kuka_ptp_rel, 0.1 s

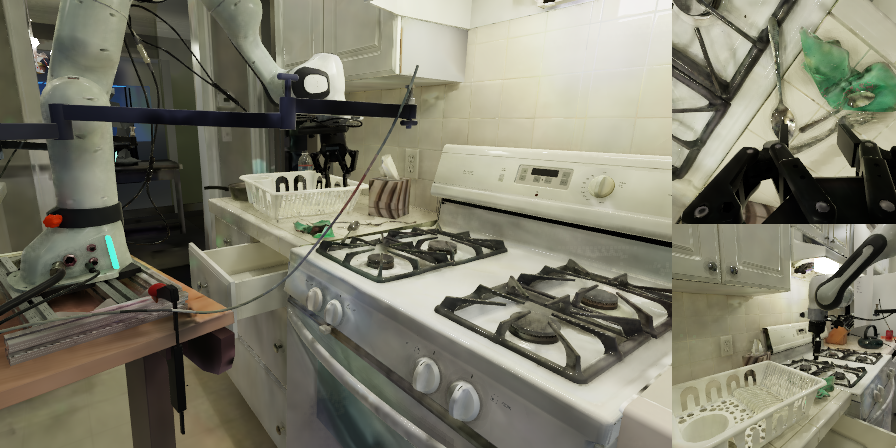R joints -16 16 0 -118 -5 140 -33, 581 -175 149, 5 -7 -100, -36 93 -8, 45. Camera -278 -930 323, 73 64 -25, 66 -75 1

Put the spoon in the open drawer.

PTP_REL {A1 -1.54, A2 2.19, A3 0.52, A4 0.39, A5 1.11, A6 1.07, A7 -2.76}
GRIP(44.8)
